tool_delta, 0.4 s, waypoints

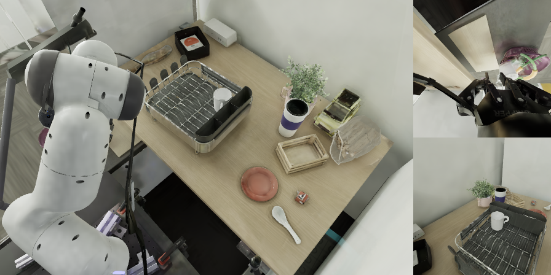R -510 940 673, -10 83 55, -91 15 -38, 38. Camera 1168, 0 85 53, 100 0 0

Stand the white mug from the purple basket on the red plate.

R466538538492493503499
